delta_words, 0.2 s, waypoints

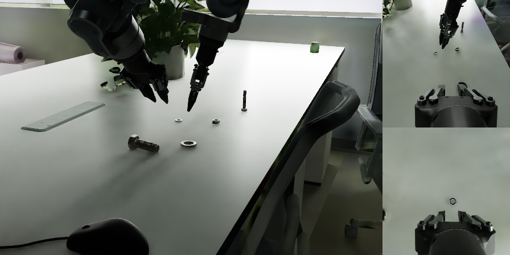R -3 311 1157, -29 96 0, 4 1 100, 28. L -66 235 930, 28 71 65, 92 0 -39, 27. Camera 355, 0 31 95, 100 0 0

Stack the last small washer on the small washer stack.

R left 15 down 2 away 5 tipaway 0 close 1 L right 0 close 1
